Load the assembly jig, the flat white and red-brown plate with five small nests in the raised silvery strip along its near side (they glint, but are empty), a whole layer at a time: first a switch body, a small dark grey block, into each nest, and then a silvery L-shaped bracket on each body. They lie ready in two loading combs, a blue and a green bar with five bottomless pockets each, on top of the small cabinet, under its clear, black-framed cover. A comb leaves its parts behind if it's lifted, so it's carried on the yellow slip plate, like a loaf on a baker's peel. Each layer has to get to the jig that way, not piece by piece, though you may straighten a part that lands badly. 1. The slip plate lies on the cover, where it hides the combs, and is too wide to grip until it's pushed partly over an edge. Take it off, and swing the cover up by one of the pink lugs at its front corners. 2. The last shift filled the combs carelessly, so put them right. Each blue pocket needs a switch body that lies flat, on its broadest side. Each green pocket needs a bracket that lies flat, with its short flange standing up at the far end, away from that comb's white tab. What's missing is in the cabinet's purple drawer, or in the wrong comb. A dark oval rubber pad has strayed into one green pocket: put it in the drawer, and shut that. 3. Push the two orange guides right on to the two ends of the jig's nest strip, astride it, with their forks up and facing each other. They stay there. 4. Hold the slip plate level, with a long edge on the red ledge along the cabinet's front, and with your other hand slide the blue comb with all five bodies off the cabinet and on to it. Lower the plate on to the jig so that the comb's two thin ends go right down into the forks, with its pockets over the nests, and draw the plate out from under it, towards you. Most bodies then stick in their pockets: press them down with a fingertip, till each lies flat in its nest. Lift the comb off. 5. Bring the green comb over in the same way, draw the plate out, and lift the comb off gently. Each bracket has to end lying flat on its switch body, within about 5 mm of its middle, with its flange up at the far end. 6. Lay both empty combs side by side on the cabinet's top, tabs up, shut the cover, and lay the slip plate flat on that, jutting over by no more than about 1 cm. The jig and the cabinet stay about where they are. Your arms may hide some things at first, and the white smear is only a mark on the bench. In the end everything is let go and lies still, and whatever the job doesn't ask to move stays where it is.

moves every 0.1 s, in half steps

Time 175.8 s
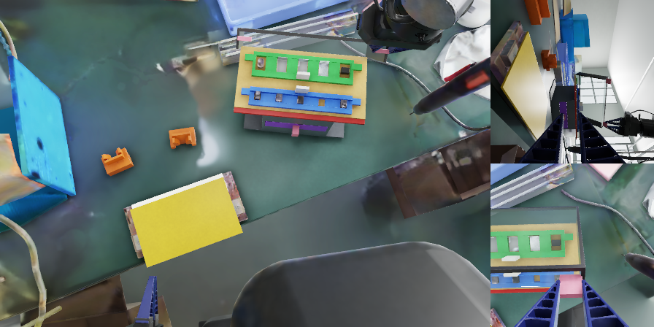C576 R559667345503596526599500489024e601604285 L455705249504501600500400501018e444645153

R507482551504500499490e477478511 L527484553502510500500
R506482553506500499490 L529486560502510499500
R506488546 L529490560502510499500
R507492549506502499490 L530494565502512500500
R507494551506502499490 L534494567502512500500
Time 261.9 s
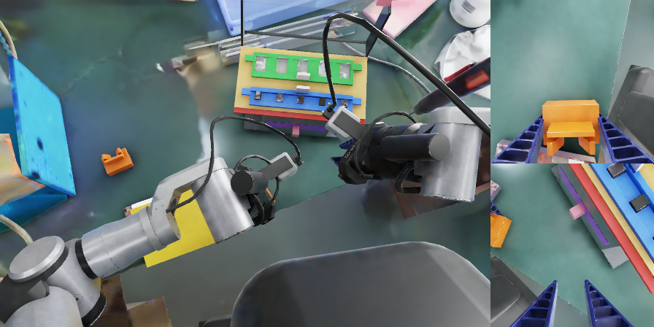C576 R544702307462588528558500581030e621605269 L509727291531593521555500416056e432656246

Le496494507
hold
hold
hold
L500498502500500500509
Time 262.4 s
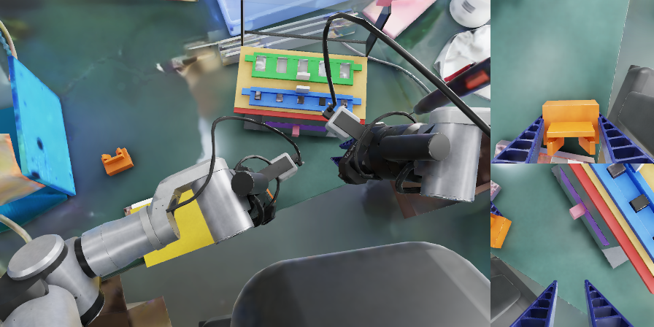C576 R544702307462588528558500581030e621605269 L509727291531593521555500416056e432655246

hold
hold
hold
hold
L500500500500500500514
L500500500500500500514
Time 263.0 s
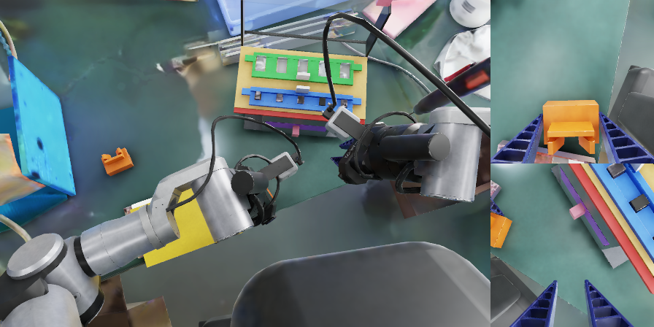C576 R544702307462588528558500581030e621605269 L509726291532593521555500416060e432655247

L500500500500500500509
hold
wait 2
L498472500
L496442501
L497426505
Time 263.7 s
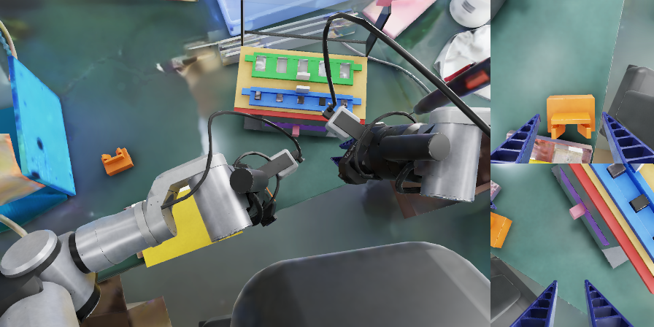C576 R544702307462588528558500581030e621605269 L508719291531593520555500416069e430653248

L471450510500484500500
L446474512498468500500
L429494512498464501500
L430498510498464501500
L454500506498478500500
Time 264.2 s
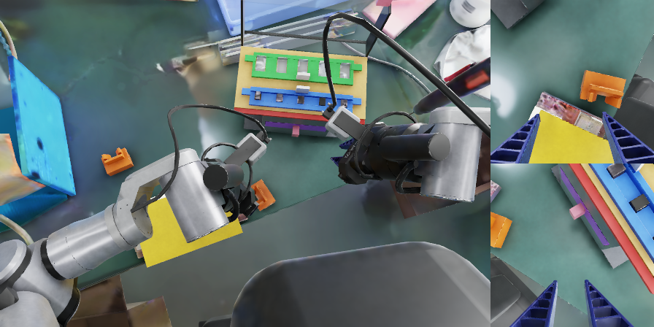C576 R544702307462588528558500581030e621605269 L494714294525593526575499434069e423651244

R487506493500486500506 L454502506498478500500
R474512488500472500506 L440502509498468500500
R481510492500480500500 L451502507500476502500
R483510494500480498506 L453502508498476501500
R474514490500470498506 L439502508498468501500
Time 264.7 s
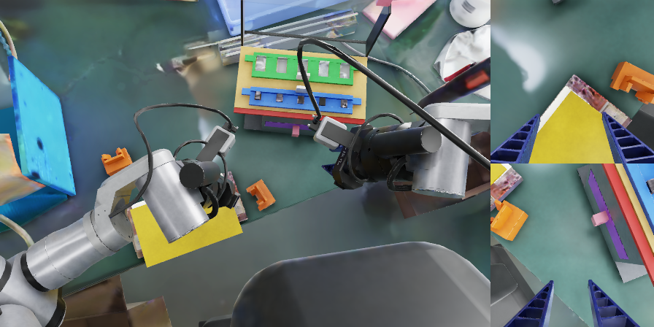C576 R539704305458589519540499592038e619607271 L482714296518594530588498453069e418650240

R479510493500480498500 L449502507498476501500
R483510494499480498507 L452502505498478500500
R476512490499470498506 L438502510498468500500
R481508495500480498500 L451504507498476501500
R481510494500480498506 L451504507498476501505e483488492
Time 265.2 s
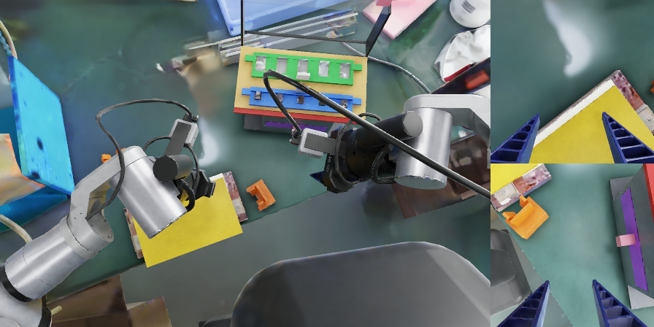C576 R533707302456589510520499598047e614609276 L469714298511594532597498474069e414649236

R476514488500472498506 L436502510498468501505e480486489
R481510494500480498500 L449502509498476501500
R483510494500480498507 L452504505498476500500
R476512490500470498507 L437504508498468501500
R481510494500480498500 L447502506498476501500
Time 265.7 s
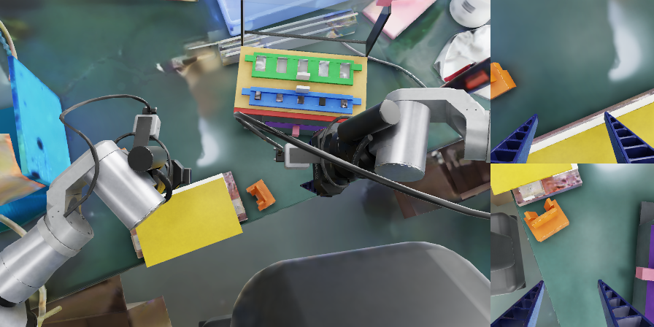C576 R527709299456590500496499600057e609611280 L455714301502595532600498499073e410647233

R481510495500480498506 L449502507498476501500
R476514490499472498506 L437504508498468501500
R481510494498480500500 L449504507498476501500
R482510496500480498507 L450504505498476501500
R479512491500472498506 L439504506496468499500
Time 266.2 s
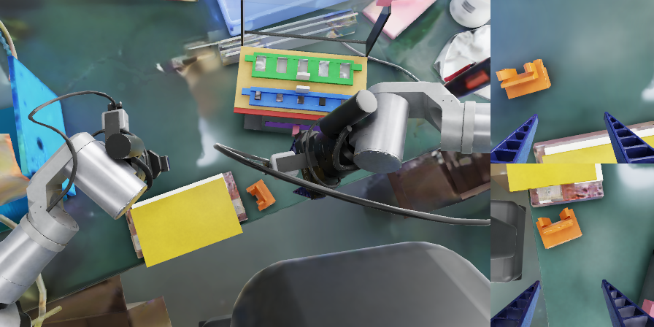C576 R521712296459590490475499597066e602614284 L442715303494595530598499522073e409646232

R479508491500480498500 L448502504498476501500
R486508499500484498506 L458502505498480501500
R485508494500482498506 L460504503498480500500
R486508497500484498500 L460502505498480500500
R488506497500488500500 L469502503498484501500
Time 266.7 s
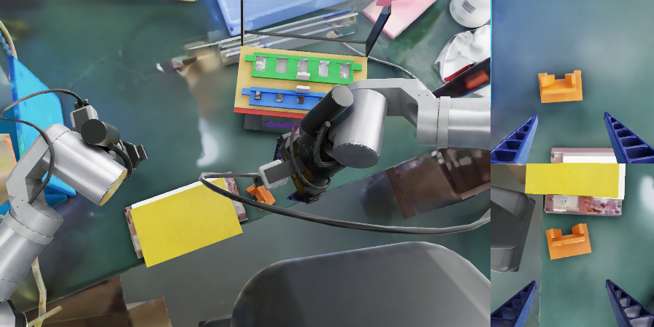C576 R517714295462591484460499592073e597617286 L432715305489596528593499538073e408645231

R490504500500492500500 L475502500498488501500
R490504498500490500507 L487500501
R488504497500488500507 L496502501
R490504498500488498500
R490504498500490498500
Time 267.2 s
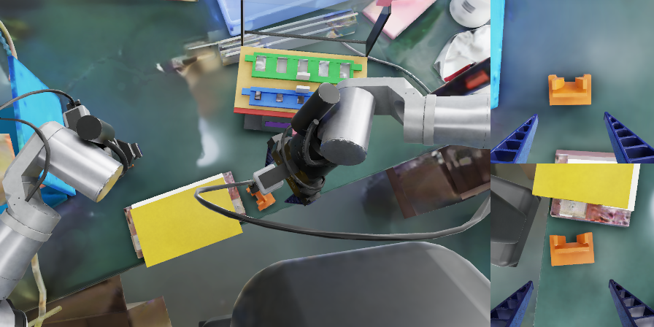C576 R515716293465591480450500587080e593618288 L429715305487596526590500543073e408645231

R490504500500490500500
R490504500500490500500
R492502500500492500500
R494500501
hold
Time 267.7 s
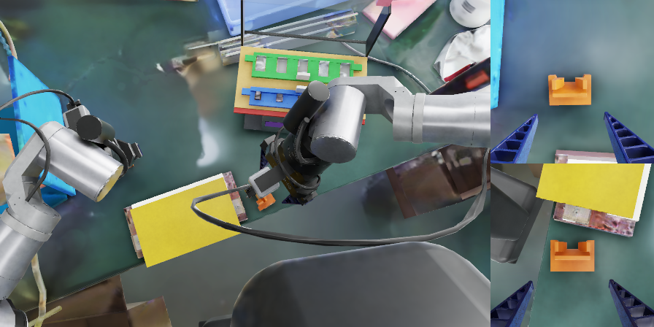C576 R513716293466591477444500583080e590620288 L429715305487596526590500543073e408645232

hold
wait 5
R493516494500502500492 L495518505
R486530491500504500492 L491532510
R490530489498504500495 L492530506
R496526493 L495526505500500500496
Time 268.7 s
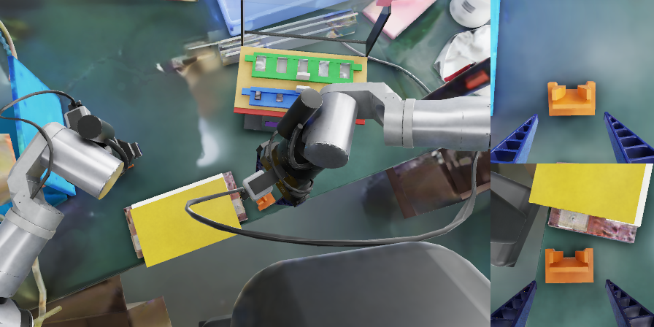C576 R510720292465591478446500584073e587622288 L428720307487596526590500543073e409646232

R495524495 L497524505
R496524491 L497524503
R499516494 L498514501
R501512496 L500512502
R499512498 L500512502
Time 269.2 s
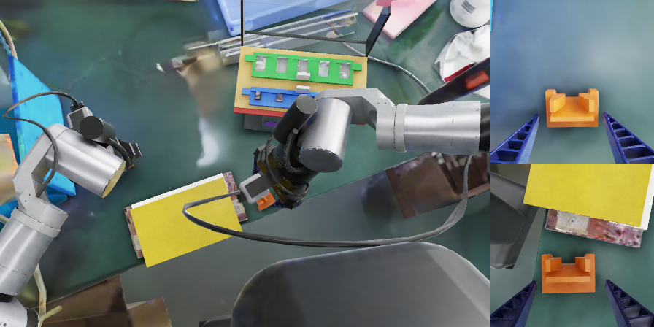C576 R509724291465591478446500584073e586625288 L427724308487596526590500543070e411647232

R499514496 L500512502
R499514494 L498510501
R499514494 L500512502
R499514496 L499512504
R501512496 L500508502
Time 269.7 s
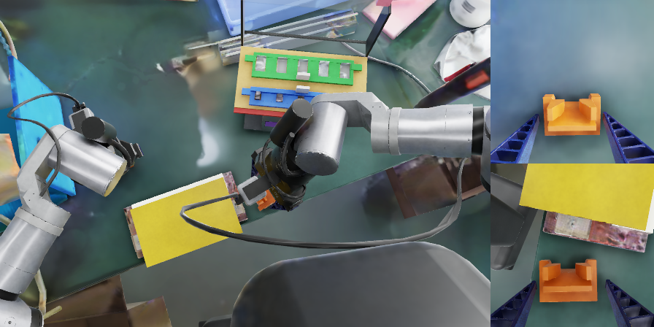C576 R508726290465591478446500584073e584627288 L427727308487596526590500543070e411648233

R503506497500500498481 L500502500500500500483
R502504499500500500481 L502500500500500500483
R502502499500500500489 L502500500500500500490
hold
hold
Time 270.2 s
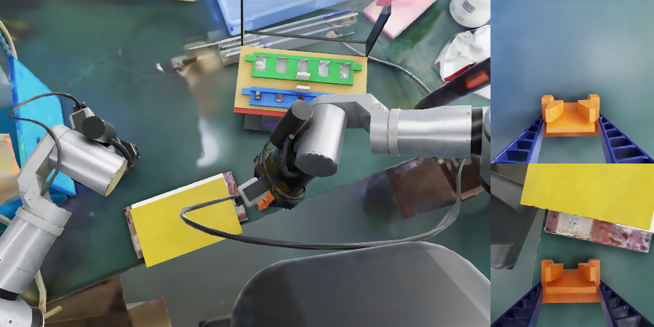C576 R508727290466591478446500584056e584627288 L427727309487596526590500543056e412648233

hold
R500502500500500500484 L500500500500500500484
R500502500500500500484 L500500500500500500484
R500502500500500500485 L500500500500500500484
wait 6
R500498500 L500488498
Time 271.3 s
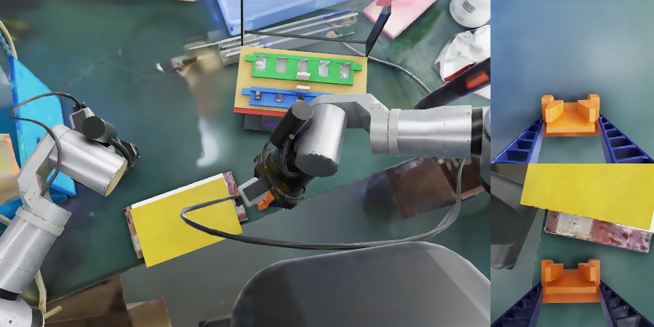C576 R508727290466591478446500584056e584627288 L427727309487596526590500543056e412648233

R500494500 L499474496
R494492499 L498462481500516500490
R486492497500496500490 L499460467502532500490
R481492495 L498464454502538500490
R479492495500496500490 L503464453500538498490
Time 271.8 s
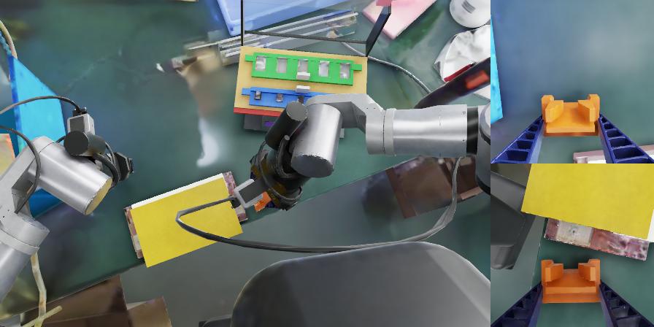C576 R506726289466591477445500583056e583627288 L427719302492596528597500526056e405643227

R488494497 L501462453500536498490
R494496501 L500462455502536500490
L499462452502536500490
L501462453500536500490
R498496500 L498462454502536500490
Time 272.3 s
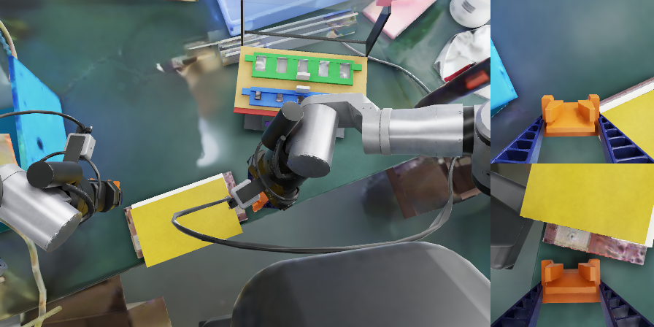C576 R505726289466591477444500583056e582627288 L427710289502596528600500493056e395631216

R498496500 L500464455502538500490
L499468452500538500490
L500472455500536500490
L499484459502536500490
L501494459500536500490
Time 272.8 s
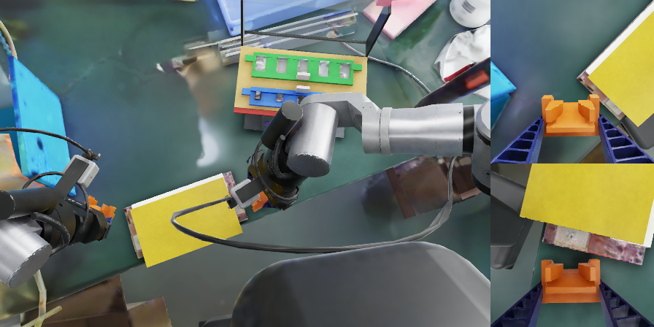C576 R505725289467591477444500583056e582627288 L427703278512596527591500459056e390614207

L501504467500536500490
L501508478500536500490
L501514480500536500490
L498518481500536500490e500486500
L500524482500534500490
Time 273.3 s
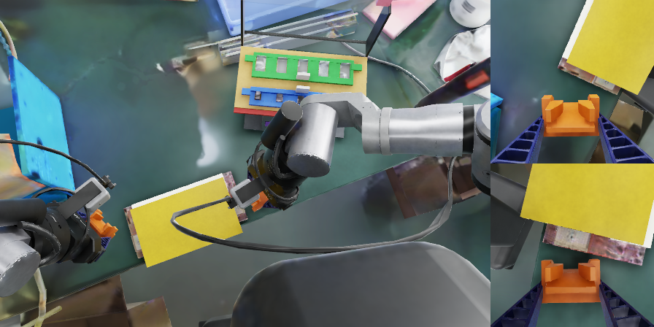C576 R505725289467591477444500583056e582627288 L428707270521596520570500429056e390609205

L499526485500534500490
L503528486500536500490
L503532488502536500490
L503532488500536500490
L503534488500534500490
